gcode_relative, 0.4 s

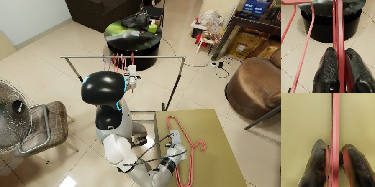R 290 -75 764, 8 47 -88, 100 -7 5, 15. L 112 442 872, 10 94 -32, 99 -11 -2, 7. Camera 73 -269 1584, 8 58 -81, 99 -14 0

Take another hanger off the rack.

T1 G91 G1 X0.9 Y-0.8 Z17.9 A0.0 B0.0 C0.0 S15.7
T2 G91 G1 X0.1 Y3.8 Z12.8 A3.1 B-0.6 C-0.5 S0.0
